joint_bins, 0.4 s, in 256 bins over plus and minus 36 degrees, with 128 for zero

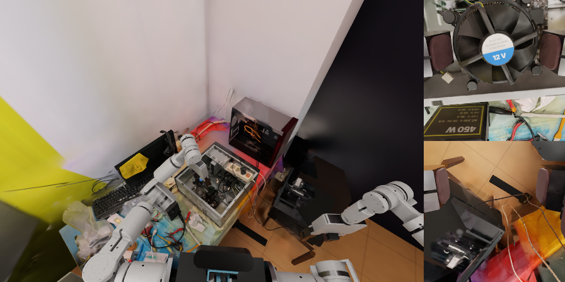R joints 82 40 108 106 -50 86 -158, 230 -475 309, 1 0 -100, 1 100 0, 101. L joints -159 -102 133 -79 -48 123 -23, 556 130 234, 9 -10 -99, -69 -72 1, 84. Camera -41 29 1313, 66 4 -75, 6 -100 0

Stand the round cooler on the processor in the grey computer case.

128 128 128 128 128 128 128 255 144 129 137 152 138 109 139 207
